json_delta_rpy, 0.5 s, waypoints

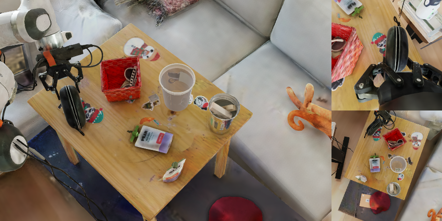R 557 256 42, -30 -47 -83, -86 51 3, 65. Camera 134 -441 1180, 42 29 -86, 57 -82 0

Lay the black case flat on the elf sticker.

{"arm": {"position": {"x": 5.5, "y": -6.2, "z": -5.4}, "rotation": {"roll": -2.3, "pitch": -0.5, "yaw": -1.9}, "grip": 0.28}}
